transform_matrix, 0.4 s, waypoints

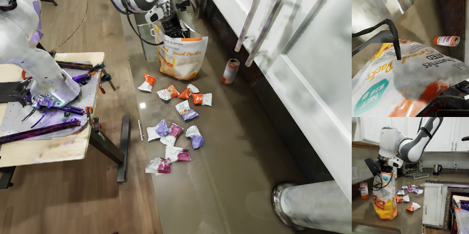R 590 84 169, 34 -21 -92, 81 -42 40, 54. Camera 512 -549 703, 4 47 -88, 100 -8 0
matrix: 0.473 0.812 0.341 0.590 0.881 -0.423 -0.214 0.084 -0.029 0.401 -0.915 0.169; gripper: 0.054

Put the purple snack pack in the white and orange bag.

matrix: 0.475 0.806 0.355 0.589 0.880 -0.434 -0.192 0.088 0.000 0.403 -0.915 0.167; gripper: 0.080
